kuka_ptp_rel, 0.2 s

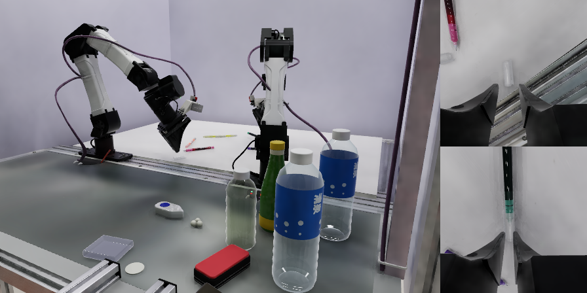R joints 19 118 84 -30 -15 -31, 426 -129 31, 30 39 -87, 80 -60 1, 14. L joints -82 73 37 -29 -24 -38, 88 61 49, 45 -32 -83, -60 -80 -2, 32. Camera -770 -561 325, 85 45 -26, 47 -88 0

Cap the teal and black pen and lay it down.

R: PTP_REL {A1 -0.01, A2 0.11, A3 -0.14, A4 0.09, A5 0.00, A6 0.01}
R: GRIP(0.0)
L: PTP_REL {A1 0.04, A2 -0.05, A3 0.00, A4 0.01, A5 0.02, A6 0.02}
L: GRIP(32.4)
